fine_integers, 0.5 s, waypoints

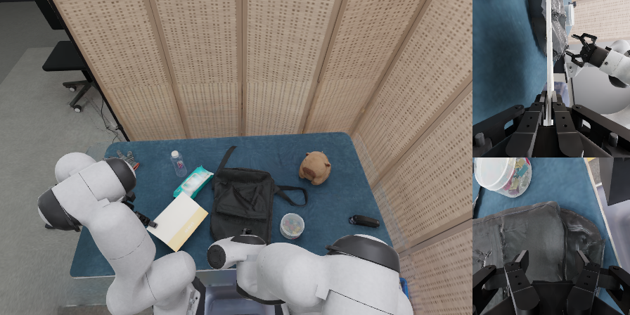R 179 -40 81, 35 -32 -88, -88 22 -43, 62. L 251 362 119, -34 -88 -33, -18 -28 94, 6. Camera -115 -6 1145, 57 1 -82, 0 -100 -2
17919,-3999,8052,-17595,23757,-7406,6225,25148,36240,11856,18689,-4111,-2026,589

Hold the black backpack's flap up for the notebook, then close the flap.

20124,-4010,6939,-17490,24067,-6987,6229,25148,36240,11857,18689,-4111,-2026,22
